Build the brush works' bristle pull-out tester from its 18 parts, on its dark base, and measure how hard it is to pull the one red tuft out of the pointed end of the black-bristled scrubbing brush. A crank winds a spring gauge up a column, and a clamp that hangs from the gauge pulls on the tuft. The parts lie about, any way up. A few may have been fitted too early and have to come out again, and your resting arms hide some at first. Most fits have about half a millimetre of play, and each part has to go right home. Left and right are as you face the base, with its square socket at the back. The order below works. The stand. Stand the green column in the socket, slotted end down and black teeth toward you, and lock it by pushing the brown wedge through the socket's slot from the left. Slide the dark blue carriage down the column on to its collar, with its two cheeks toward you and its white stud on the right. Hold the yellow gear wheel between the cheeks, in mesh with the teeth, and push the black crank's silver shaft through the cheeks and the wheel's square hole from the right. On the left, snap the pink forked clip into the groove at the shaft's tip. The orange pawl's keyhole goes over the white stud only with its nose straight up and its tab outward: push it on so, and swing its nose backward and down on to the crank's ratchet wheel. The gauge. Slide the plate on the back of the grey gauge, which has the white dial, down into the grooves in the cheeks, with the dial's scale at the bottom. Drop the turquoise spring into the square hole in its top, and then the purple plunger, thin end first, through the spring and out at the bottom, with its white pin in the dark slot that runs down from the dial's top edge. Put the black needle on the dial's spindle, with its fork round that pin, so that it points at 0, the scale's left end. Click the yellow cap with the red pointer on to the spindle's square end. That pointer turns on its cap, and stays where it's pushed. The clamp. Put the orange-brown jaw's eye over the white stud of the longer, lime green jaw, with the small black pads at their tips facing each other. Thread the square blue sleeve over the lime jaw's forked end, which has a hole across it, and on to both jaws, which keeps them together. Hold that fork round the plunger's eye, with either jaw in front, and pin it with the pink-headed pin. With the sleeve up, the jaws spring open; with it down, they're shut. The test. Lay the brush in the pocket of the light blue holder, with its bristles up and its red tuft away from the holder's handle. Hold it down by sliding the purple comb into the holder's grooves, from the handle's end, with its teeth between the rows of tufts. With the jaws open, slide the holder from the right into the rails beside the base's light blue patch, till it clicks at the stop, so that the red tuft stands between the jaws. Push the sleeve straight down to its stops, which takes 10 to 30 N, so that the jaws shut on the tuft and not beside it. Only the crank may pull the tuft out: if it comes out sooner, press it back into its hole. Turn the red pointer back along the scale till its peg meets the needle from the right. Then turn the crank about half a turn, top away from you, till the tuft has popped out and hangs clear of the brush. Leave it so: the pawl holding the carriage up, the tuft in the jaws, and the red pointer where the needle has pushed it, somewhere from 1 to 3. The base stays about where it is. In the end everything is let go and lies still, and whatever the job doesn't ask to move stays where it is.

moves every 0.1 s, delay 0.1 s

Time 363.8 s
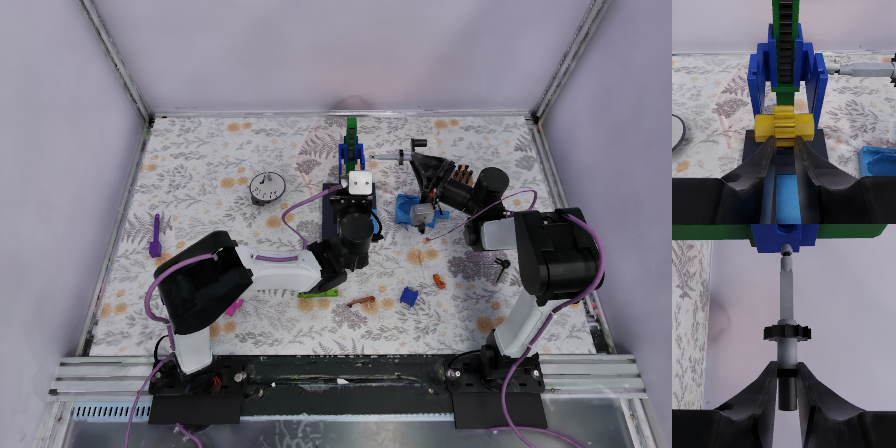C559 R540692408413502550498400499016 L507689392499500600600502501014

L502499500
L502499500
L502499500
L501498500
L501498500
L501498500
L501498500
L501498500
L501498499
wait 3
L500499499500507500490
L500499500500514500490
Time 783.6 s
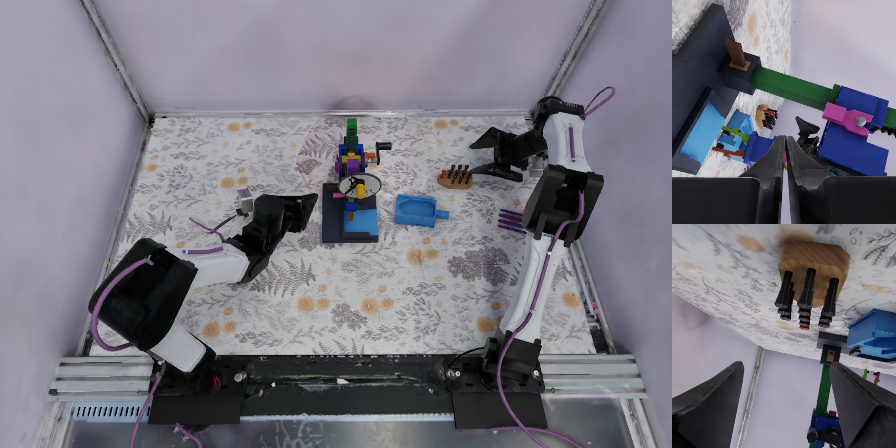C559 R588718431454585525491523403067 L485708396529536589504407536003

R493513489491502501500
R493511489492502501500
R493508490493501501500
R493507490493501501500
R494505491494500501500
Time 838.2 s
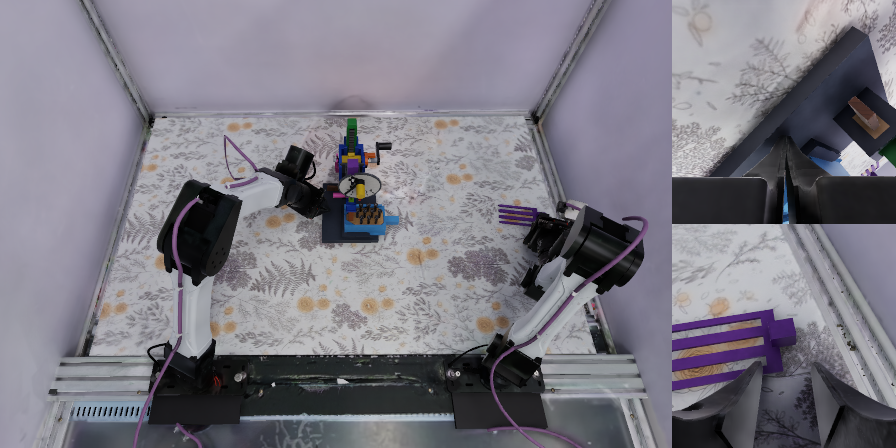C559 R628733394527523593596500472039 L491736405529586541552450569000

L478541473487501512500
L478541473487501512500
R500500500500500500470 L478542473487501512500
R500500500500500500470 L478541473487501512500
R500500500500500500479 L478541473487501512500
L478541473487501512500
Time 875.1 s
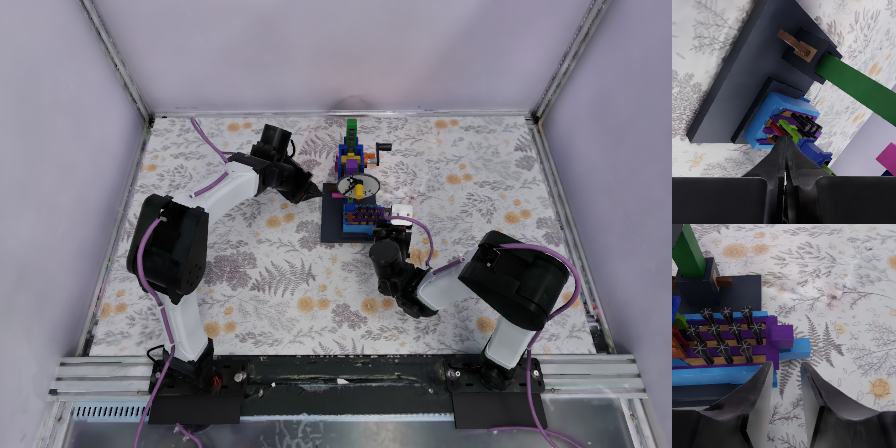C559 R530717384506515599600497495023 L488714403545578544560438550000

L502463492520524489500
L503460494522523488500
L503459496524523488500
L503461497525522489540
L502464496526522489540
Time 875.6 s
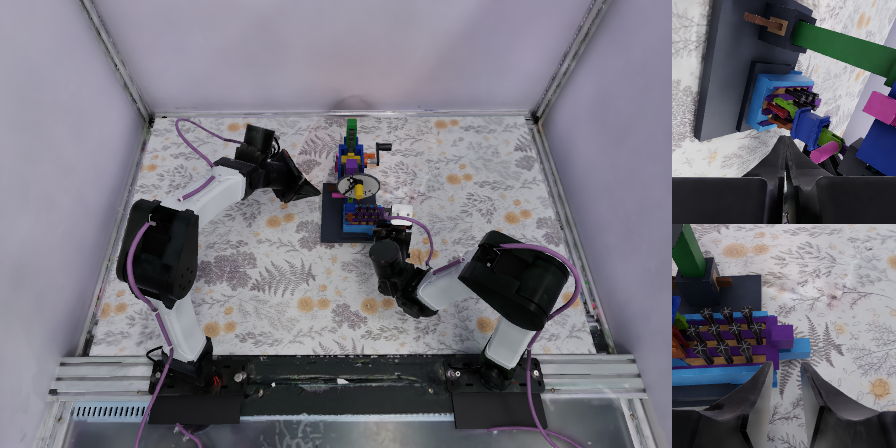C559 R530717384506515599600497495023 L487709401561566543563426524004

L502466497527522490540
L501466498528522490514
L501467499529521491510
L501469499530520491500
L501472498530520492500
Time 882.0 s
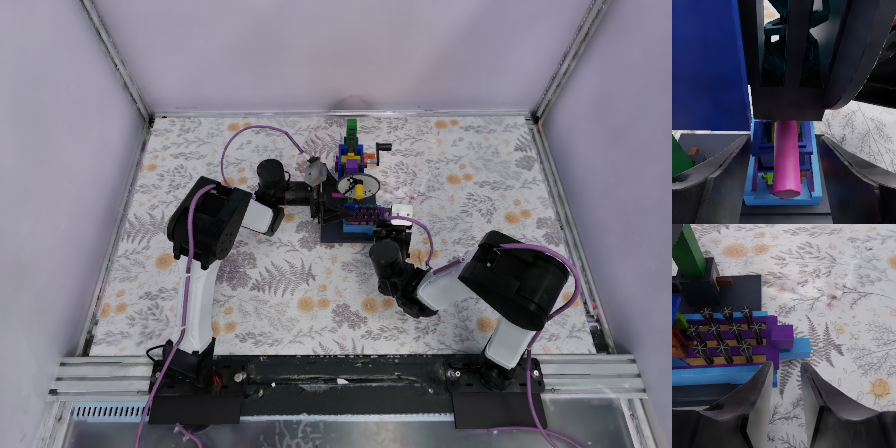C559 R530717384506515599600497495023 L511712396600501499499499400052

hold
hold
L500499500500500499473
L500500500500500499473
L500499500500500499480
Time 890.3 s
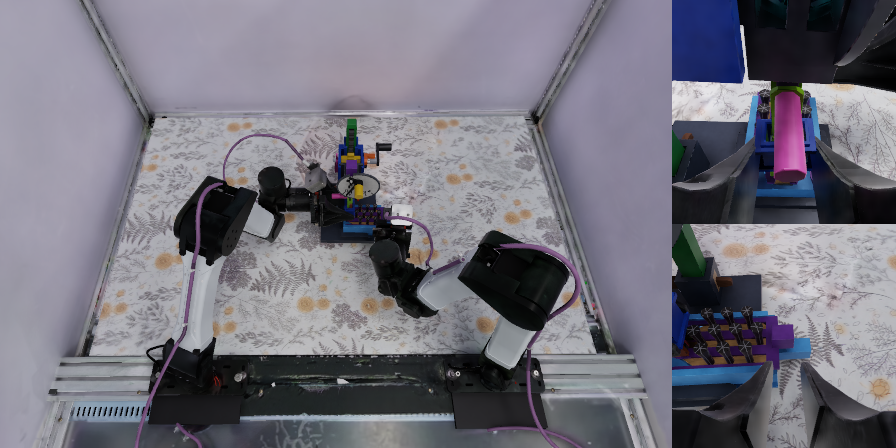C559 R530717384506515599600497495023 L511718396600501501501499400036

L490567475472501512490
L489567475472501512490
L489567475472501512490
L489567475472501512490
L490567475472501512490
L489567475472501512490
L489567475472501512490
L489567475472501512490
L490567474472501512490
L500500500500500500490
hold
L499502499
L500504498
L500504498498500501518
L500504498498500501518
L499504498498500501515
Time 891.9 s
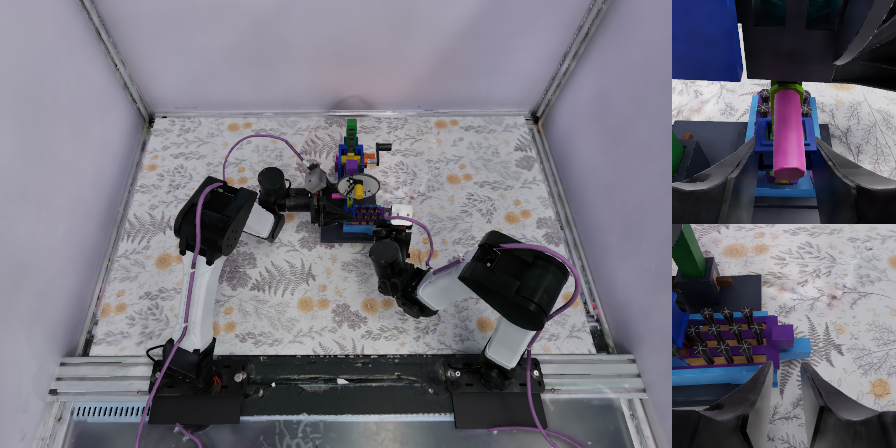C559 R530717384506515599600497495023 L511718396600501501501498400044

hold
hold
hold
hold
L500498500
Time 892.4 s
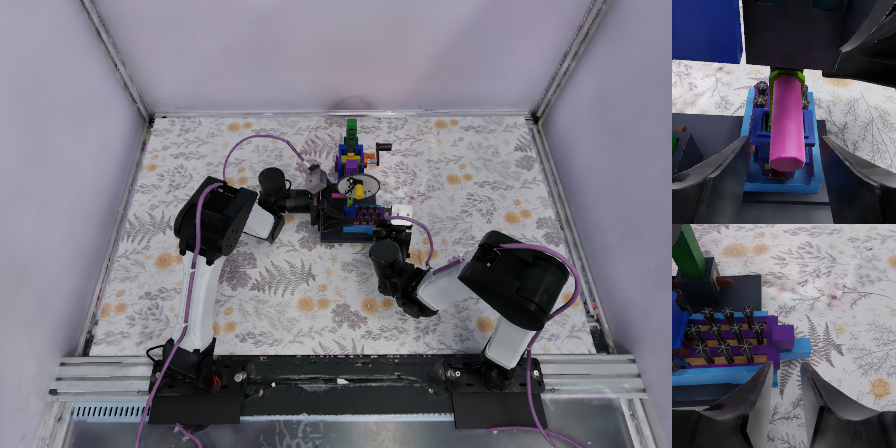C559 R530717384506515599600497495023 L510719395600502501501495400052

L500498501
L496498501
L492497501
L486497500
L482496501
L480494503
L484491503503501499500
L487490501503502499500
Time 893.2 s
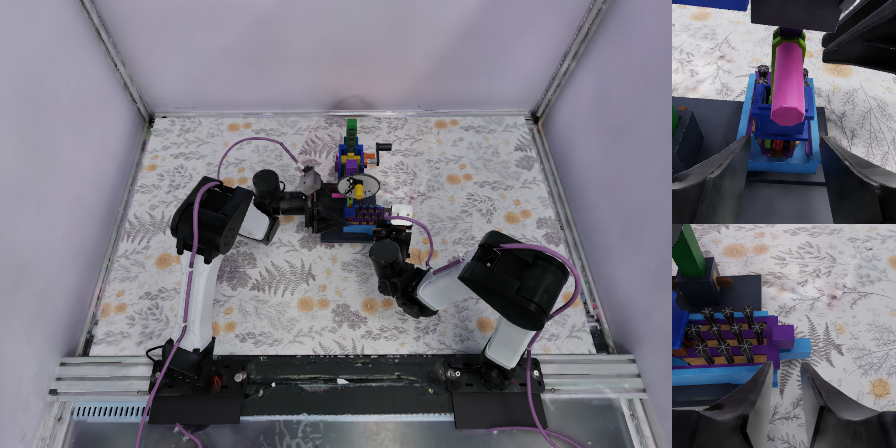C559 R530717384506515599600497495023 L506721395600503503503494400052

L489489499504502499500
L488489499504502499500
L487490500503501499500
L486490501504501499500
L489490501503501499500
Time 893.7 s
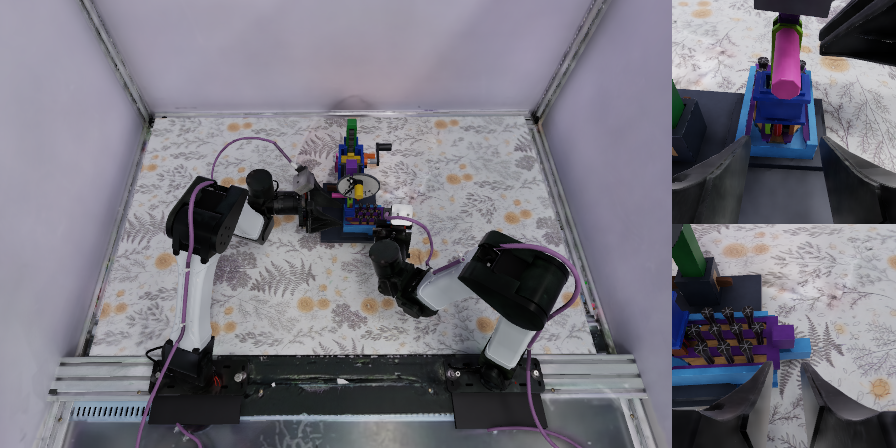C559 R530717384506515599600497495023 L503720395600503502502494400052

L492490501504502499500
L495490501504502498500
L496491501504502499500
L496491501503501499500
L496493502
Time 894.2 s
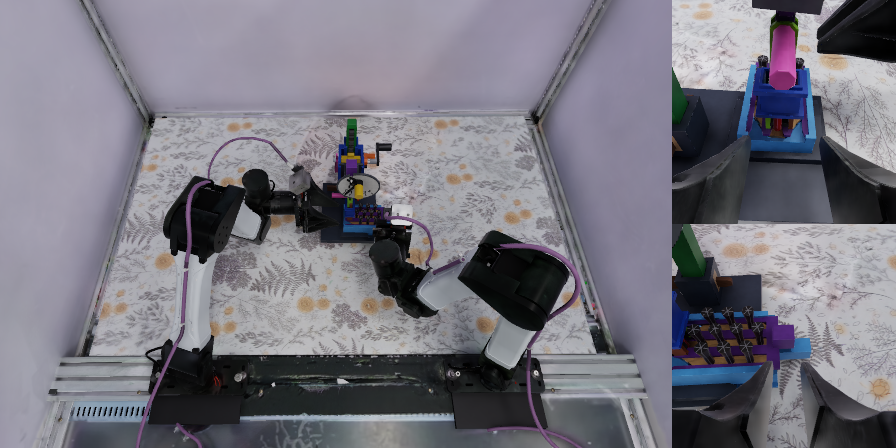C559 R530717384506515599600497495023 L501720395600503502502495400052

L496493502
L498494501
L499496501
L501498500
hold
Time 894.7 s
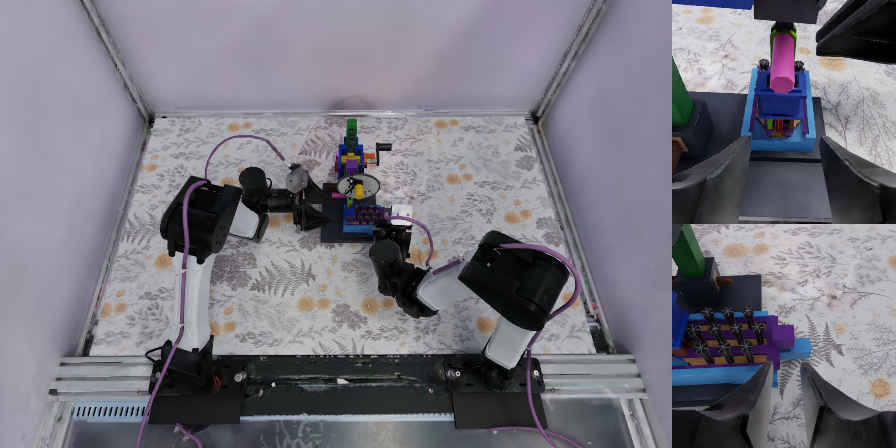C559 R530717384506515599600497495023 L500718395600502501501497400052

hold
hold
R498495498501500504477 L491496505498497500460
R495491497502500508477 L481492509496495501460
R492487495503501515486 L474485513489491502460
R489483493504501521500 L472480514483489503486
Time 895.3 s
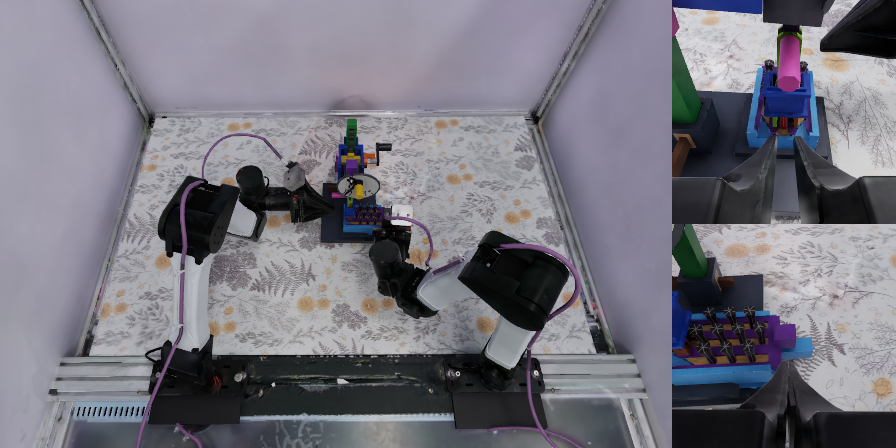C559 R529717384505515599600499495000 L498716397600502504504497400010

R489480492505502526500 L479483510476488503494
R491480492505503527500 L486488507472488503500
R493483492505504528500 L491495506468487504500
R495485492505504528500 L493498507467487504500
R496486491505504528500 L495497508467486504500
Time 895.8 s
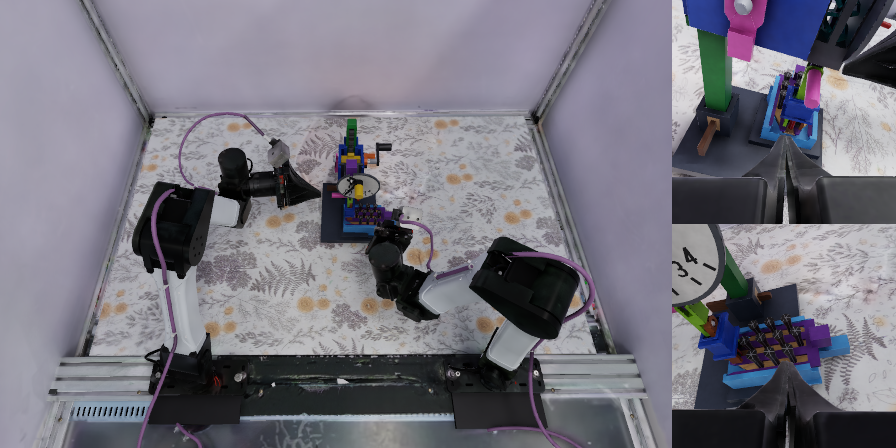C559 R524711382501511599596527496000 L491706400599506515516477404000

R497484491505504529500 L496494509469486503500
R497481491505504531500 L497494509470485503500
R497479492506504531500 L498494507470485503500
R498479492505504531500 L499495506471485504500
R498481492505503531500 L500495505471486504500
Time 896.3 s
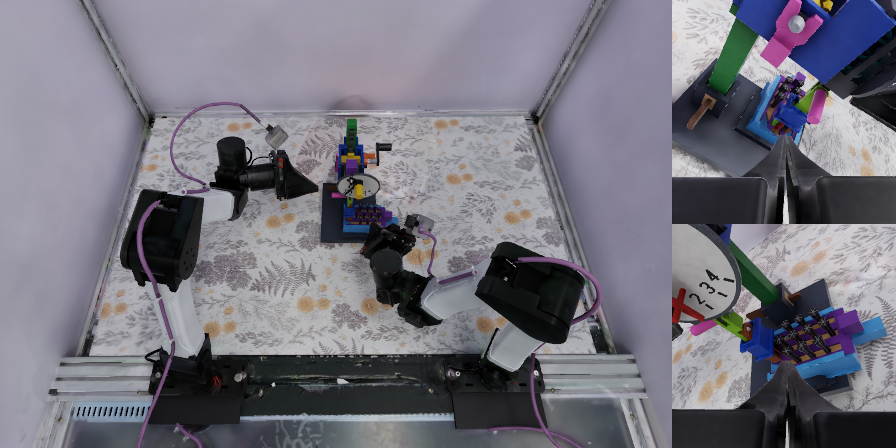C559 R521707379500508600583555495000 L489703403595515527531449420000

R499481492505503531500 L502496504471486504500
R499481492505503531500 L503498502472486504500
R499481492504503531500 L504500501472486504500
R500480492504502531500 L506501499472486504500
R502480492504502531500 L507501499473486504500
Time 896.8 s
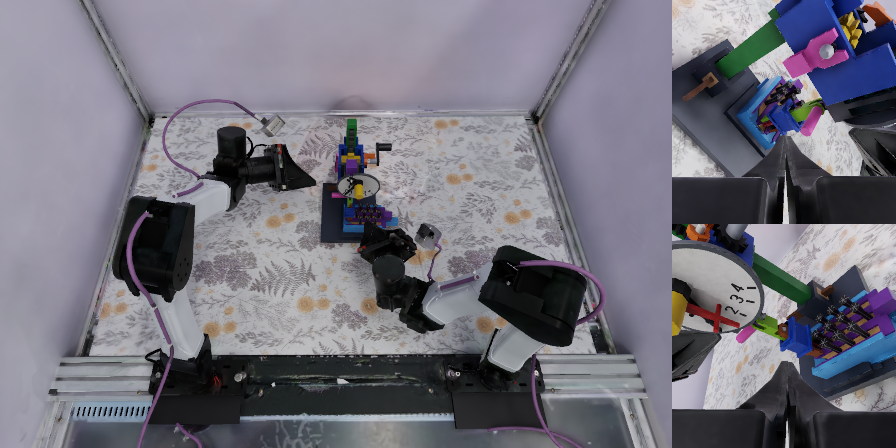C559 R518702376499505600561579496000 L487700404589528536544429445000

R503481492504502531500 L506501500474485504500
R502481492504502531500 L505502500474484505500
R502481493504501531500 L505503500475484505500
R504480494503501531500 L506505501475484505500
R505481495503501531500 L506506501476483505500
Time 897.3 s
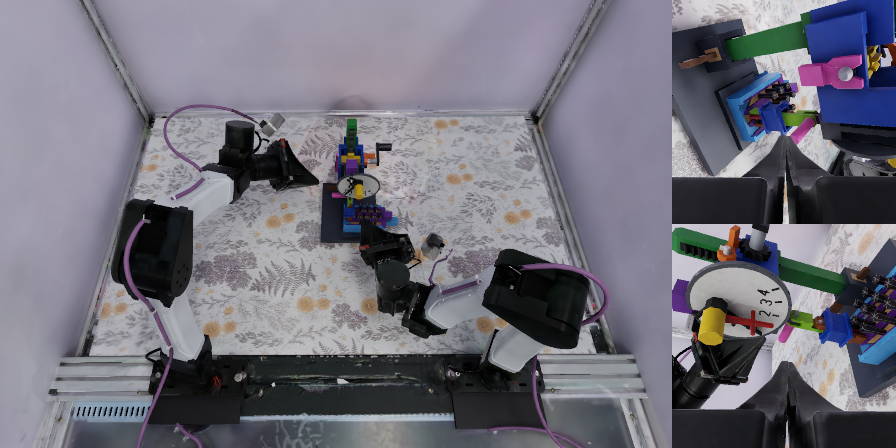C559 R517697374498502600532595499000 L488701404581542541554419476000

R505482498503501528500 L505508502476483506500
R505485500503500524500 L505511502477482506500
R505490508502500517500 L505514503477482507500
R505494516501500510500 L504519503477481508500
R504498519500500506500 L504523504477481508500
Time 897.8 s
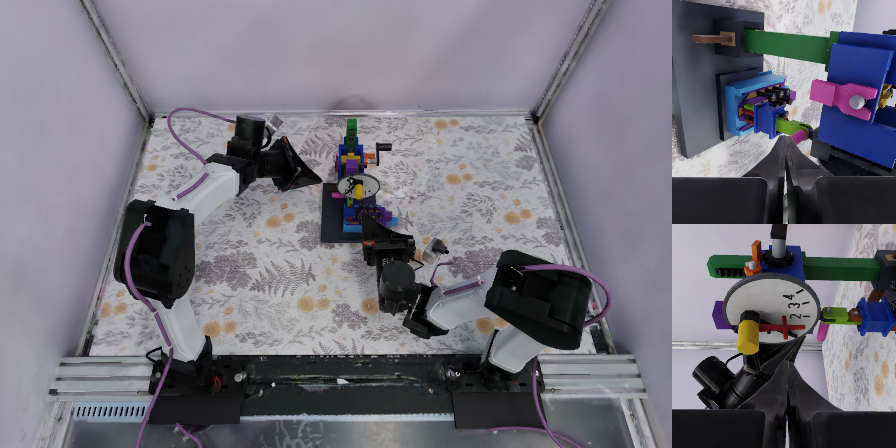C559 R518692374499499600505600501000 L489701405570556544560420507000

R500499518500499503500 L504529505477480509500
R495497512501498503500 L503538505477479510500
R494497508501497502500 L503543505477479511500
R495497505501498502500 L502547506478478511500
R497495504501498502500 L502548507479478512500
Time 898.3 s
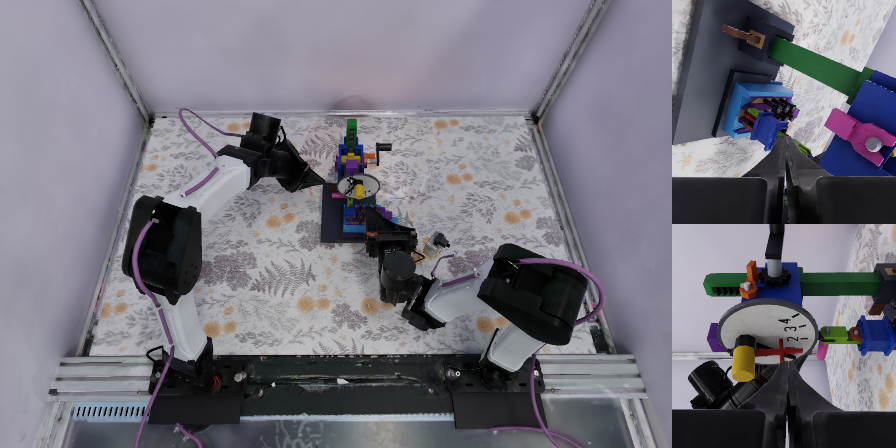C559 R519694379501500600504600500000 L490706406555570545560429537000

R497494503501498503500 L502554508482478512500
R497494503501499503500 L501560507483478512500
R498494503501499503500 L500553505487482511500
R498495503 L499553504490486509500
R499497502 L499551503493490507500
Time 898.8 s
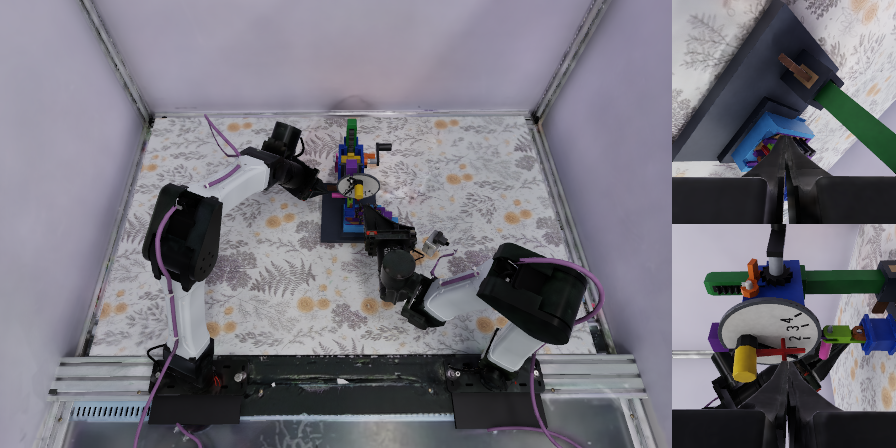C559 R519693380500499600502600501000 L491720408538583541555444562000

R499498501 L500546503495493505500
L501544501496496505500
L501539498497498504500
L502534497498499504500
L502530496498500503500
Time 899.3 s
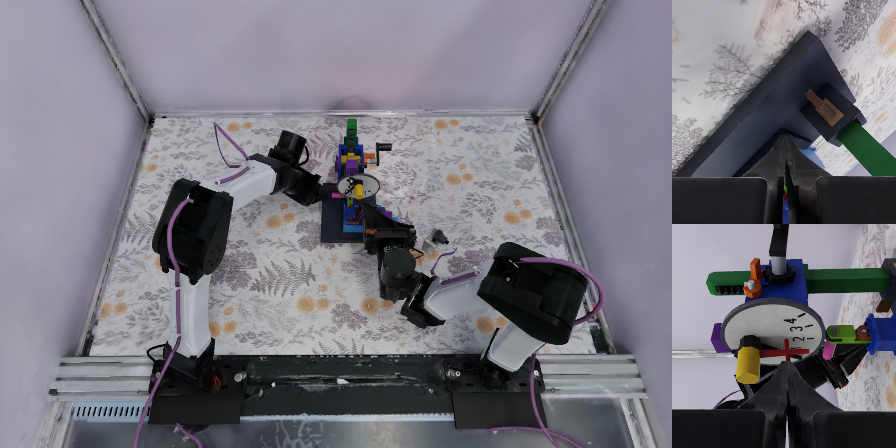C559 R518692380499499600501600501000 L490728409533585541551447568000

L502529496497500503500
L501529495497500504500
L501529494496500504500
L498533491494500506500
L495537488493500507500
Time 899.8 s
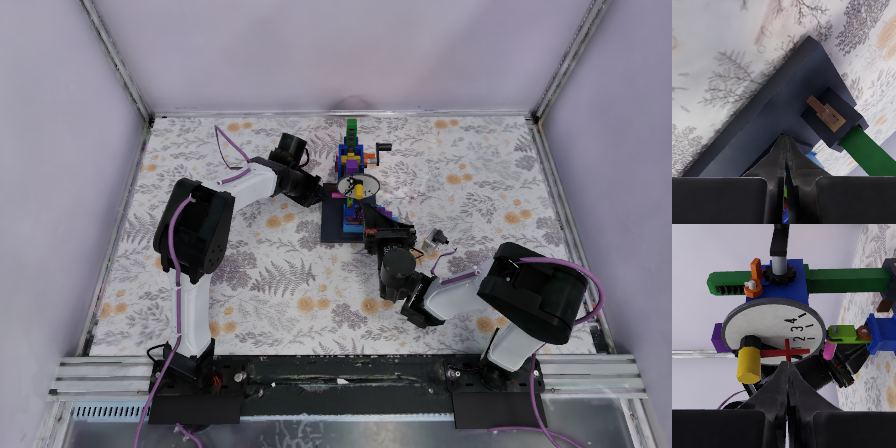C559 R518692380499499600501600501000 L490730410533584542551446567000

L493541484492500509500
L490544481491500510500
L490544481490501510500
L490543481490501510500
L490541481490501509500
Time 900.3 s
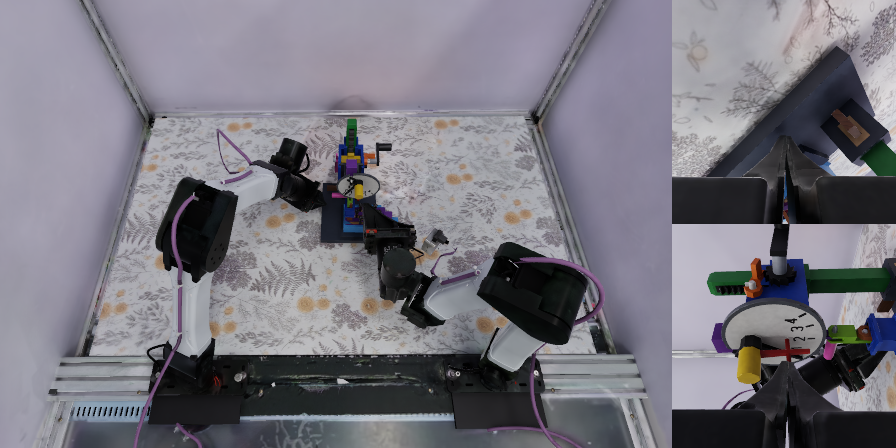C559 R518692380499499600501600501000 L489734408530587540552450569000

L491536482491501509500
L491536481491501509500
L490538480491501510500
L488541479490501510500
L487543477489501511500
L487544477489501511500
L487544477489501511500
L487544477489501511500
L487544477489501511500
L487544477489501511500
L487544477489501511500
L487544477489501511500
L487544477489501511500
L487544477489501511500
R500500503 L487544477489501511500
R499501505 L487544477489501511500
R499501508 L487544477489501511500
R498502509 L487544477489501511500
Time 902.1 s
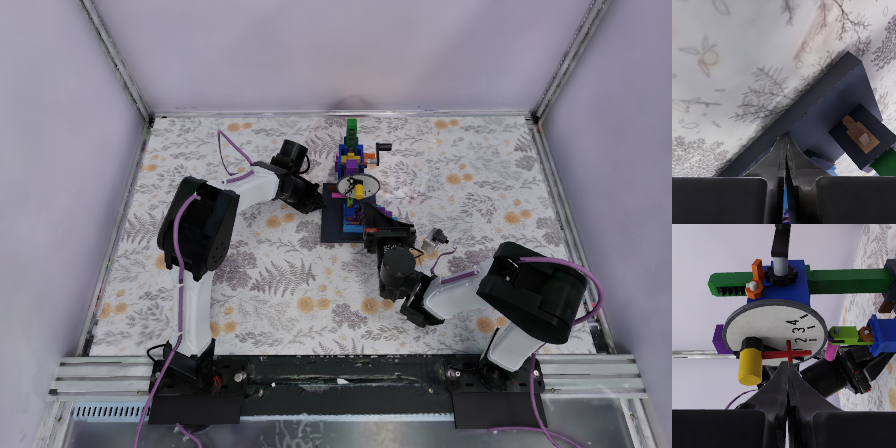C559 R518692381500499600501600501000 L488736408529587539552452570000

R498501509 L487544477489501511500
R499501508 L487544477489501511500
R499501505 L487544477489501511500
R500502503 L487544477489501511500
R498502501 L487544477489501511500
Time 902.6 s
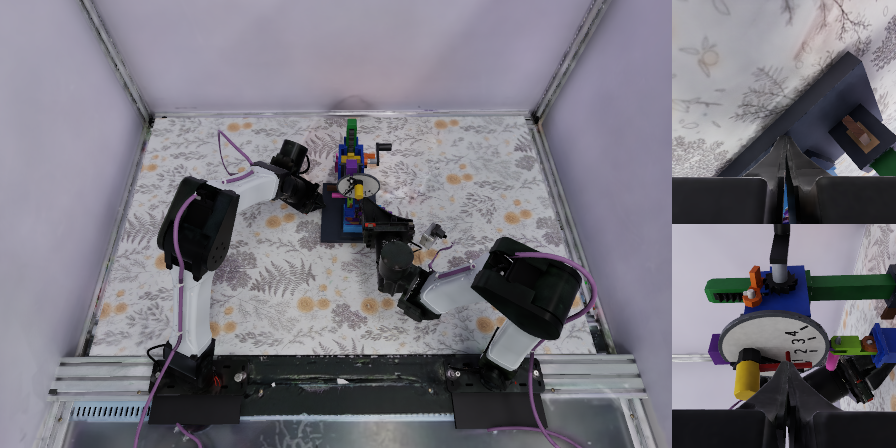C559 R518692384500499600501600501000 L488736408529587539552452570000

R496502501 L487544477489501511500
R495503501 L487544477489501511500
R494503500 L487544477489501511500
R495502500 L487544477489501511500
R495501499 L487544477489501511500
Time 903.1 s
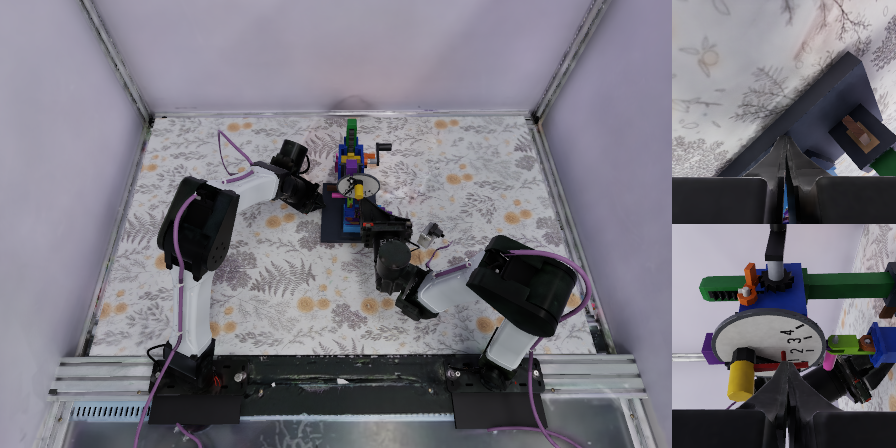C559 R517693384500499600501600501000 L488736408529587539552452570000

R494500499 L487544477489501511500
R494501499 L487544477489501511500
R493501498 L487544477489501511500
R493501498 L487544477489501511500
R493501497 L487544477489501511500
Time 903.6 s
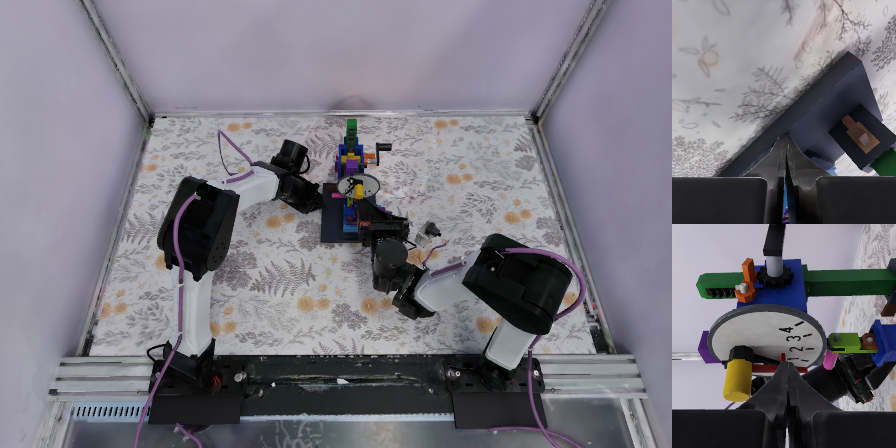C559 R515693385499499600501600501000 L488736408529587539552452570000

R495501498 L487544477489501511500
R496501498 L487544477489501511500
R496501498 L487544477489501511500
R497501498 L487544477489501511500
R498502498 L487544477489501511500
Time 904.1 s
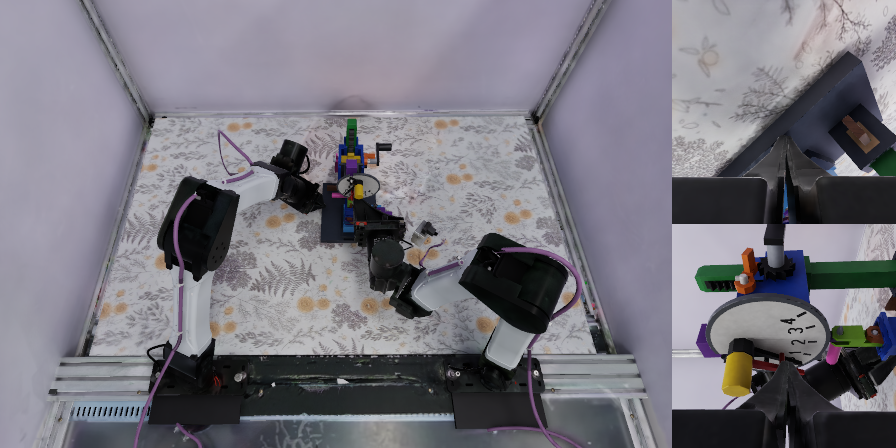C559 R513693385498499600501600501000 L488736408529587539552452570000

R500502498 L487544477489501511500
R500502498 L487544477489501511500
R500502498 L487544477489501511500
R500502498 L487544477489501511500
R500502498 L487544477489501511500
R500502499 L487544477489501511500
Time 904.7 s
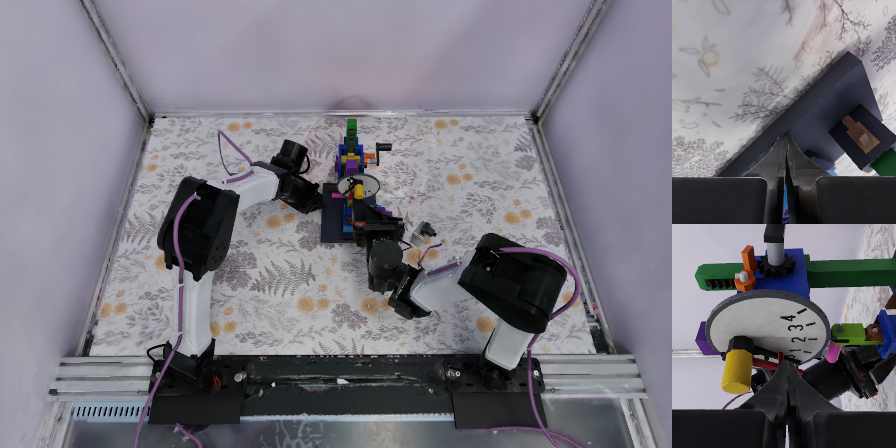C559 R513693385499499600501600501000 L488736408529587539552452570000

L487544477489501511500
L487544477489501511500
L487544477489501511500
L487544477489501511500
R503501499 L487544477489501511500
R506501499 L487544477489501511500
R506501495 L487544477489501511500
R506501491 L487544477489501511500
R506501484 L487544477489501511500
R506501478 L487544477489501511500
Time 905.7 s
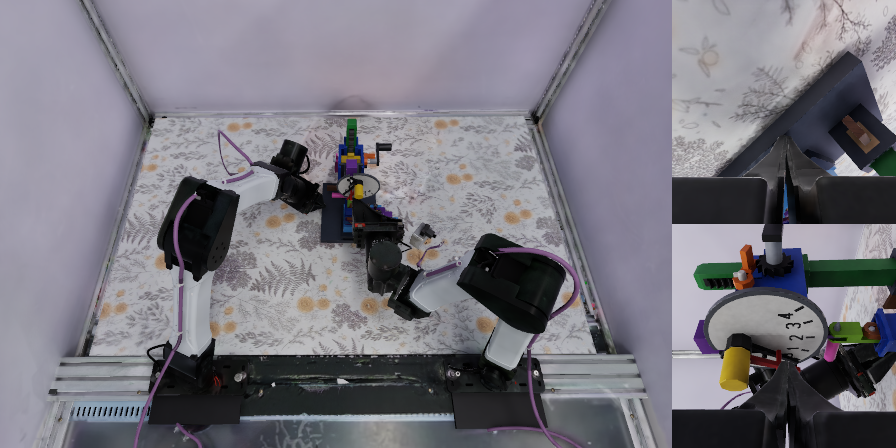C559 R513693384499499600501600501000 L488736408529587539552452570000

R508499470 L487544477489501511500
R510497466 L487544477489501511500
R511495467500502496534 L487544477489501511500
R512494470499503491534 L487544477489501511500
R515493483498503483528 L487544477489501511500
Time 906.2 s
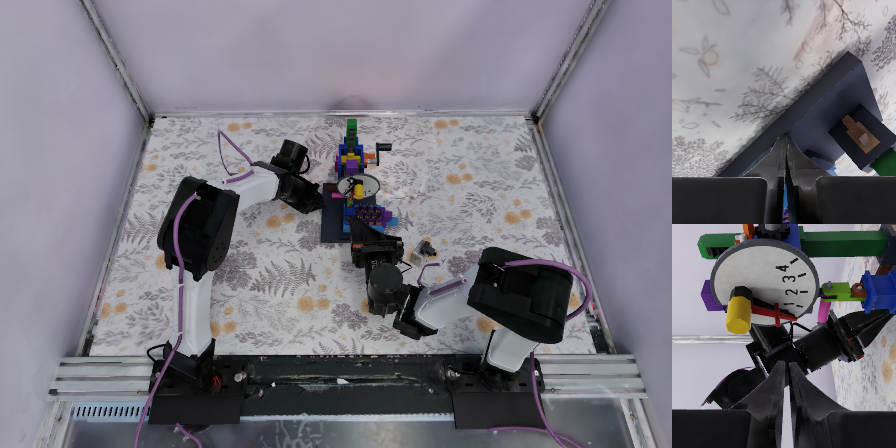C559 R511693372496499600502600501018 L488736408529587539552452570000

R518498494497502474500 L487544477489501511500
R521505504496501468500 L487544477489501511500
R520509509495500464500 L487544477489501511500
R519510512493498463500 L487544477489501511500
R517509512493496463500 L487544477489501511500
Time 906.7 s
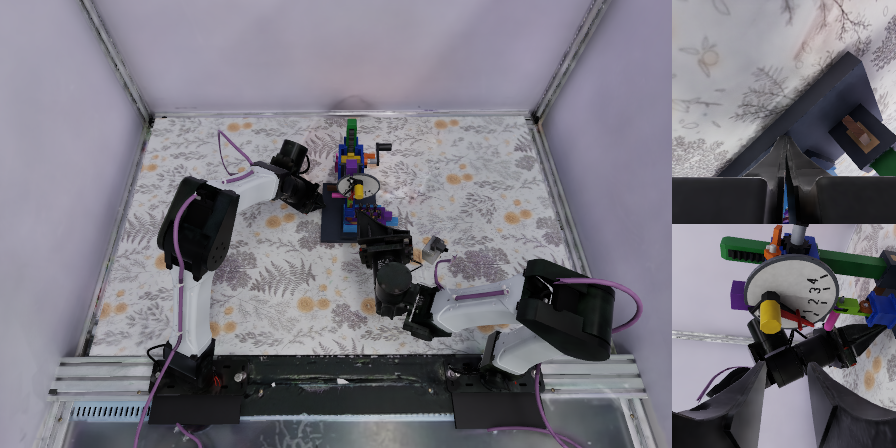C559 R516688370499501600522597500033 L488736408529587539552452570000

R516505512492494465500 L487544477489501511500
R517506512492494465500 L487544477489501511500
R520508511490493465500 L487544477489501511500
R522508509490492465500 L487544477489501511500
R525509507489491466500 L487544477489501511500
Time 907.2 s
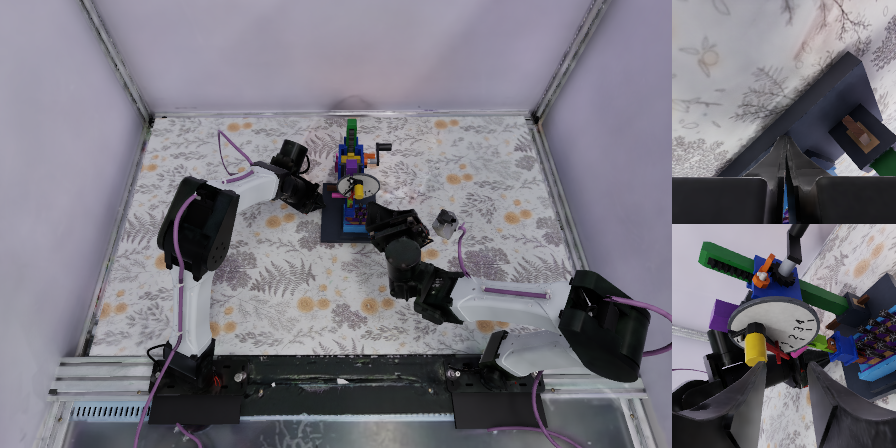C559 R523686376498508600554584495033 L488736408529587539552452570000

R526509506489491467500 L487544477489501511500
R528510504488490467500 L487544477489501511500
R529509502487490468500 L487544477489501511500
R532509499486489469500 L487544477489501511500
R533508496486488470500 L487544477489501511500
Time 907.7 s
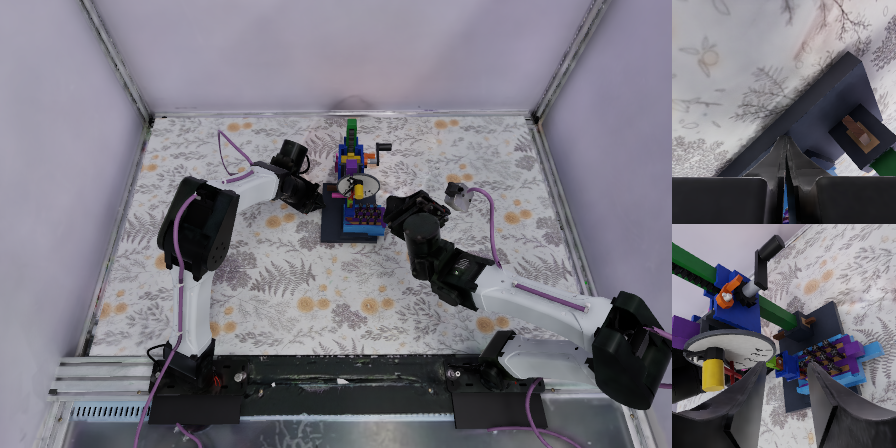C559 R533685380497520598578561490033 L488736408529587539552452570000

R535509493485487470500 L487544477489501511500
R535510491484486471500 L487544477489501511500
R536509489483485472500 L487544477489501511500
R536509487483484473500 L487544477489501511500
R536508483482483475500 L487544477489501511500
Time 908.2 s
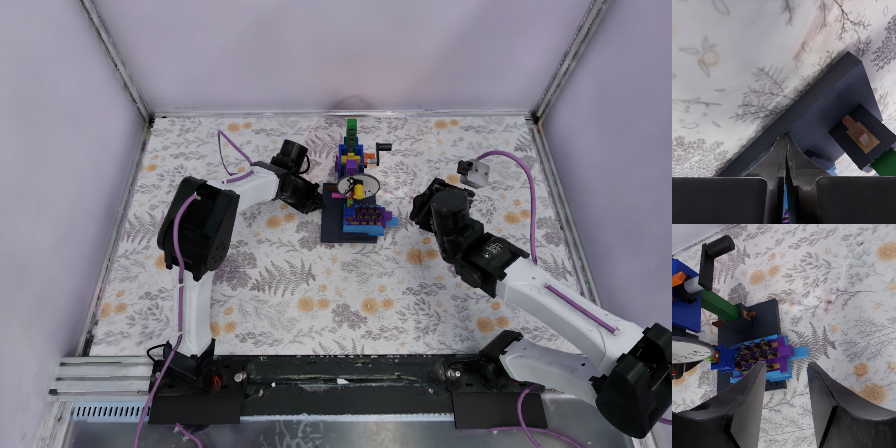C559 R547685381497536593594533491033 L488736408529587539552452570000

R535507480482482476500 L487544477489501511500
R535505477481480478500 L487544477489501511500
R534504474481479480500 L487544477489501511500
R534502471481477483500 L487544477489501511500
R531501468481474485500 L487544477489501511500
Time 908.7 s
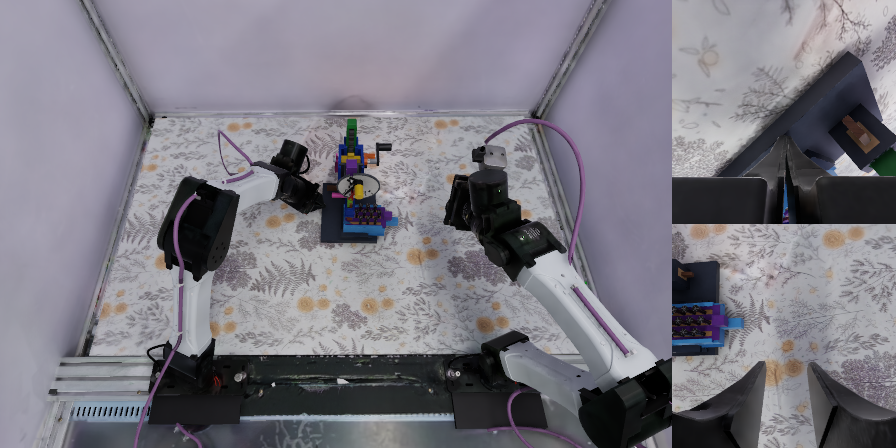C559 R562685377496554584600508500033 L488736408529587539552452570000

R529497465482472488500 L487544477489501511500
R526493464483469491500 L487544477489501511500
R516492476488467494500 L487544477489501511500
R506493488493466497500 L487544477489501511500
R491498509500466499500 L487544477489501511500
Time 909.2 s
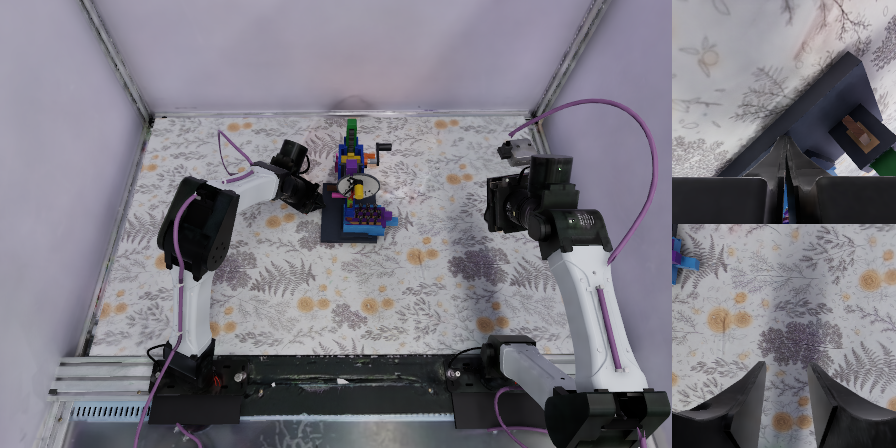C559 R577681370487569571598496521033 L488736408529587539552452570000

R482499524507467499500 L487544477489501511500
R481497524509474500500 L487544477489501511500
R481491533516476500500 L487544477489501511500
R482488540519477500500 L487544477489501511500
R485488535517482500500 L487544477489501511500
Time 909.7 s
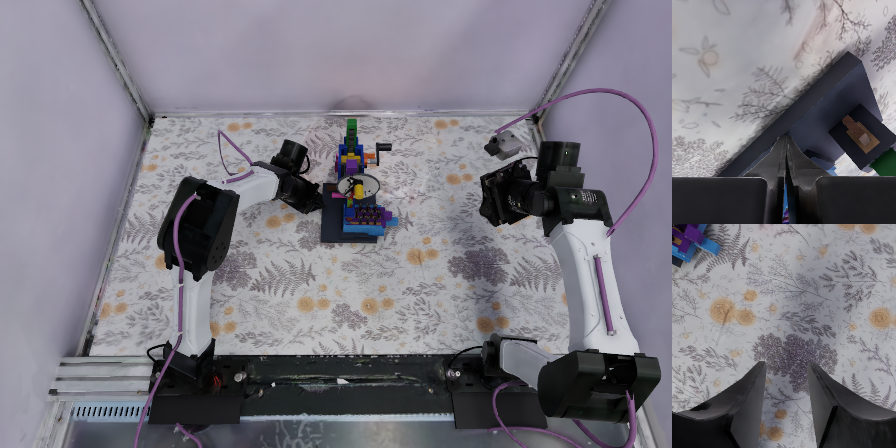C559 R574682376468568566587494548033 L488736408529587539552452570000

R484491537518481500500 L487544477489501511500
R482490539520479500500 L487544477489501511500
R478490542522476499500 L487544477489501511500
R476494543522475498500 L487544477489501511500
R475494541523475498500 L487544477489501511500
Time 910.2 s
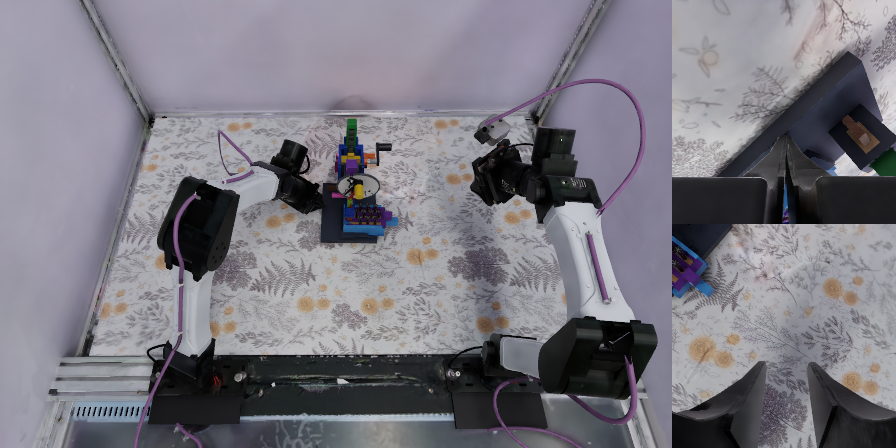C559 R570681390456557570577483562033 L488736408529587539552452570000

R475493539524475498500 L487544477489501511500
R475494535525475498500 L487544477489501511500
R474495532525475497500 L487544477489501511500
R473496529525475497500 L487544477489501511500
R473495526526475497500 L487544477489501511500
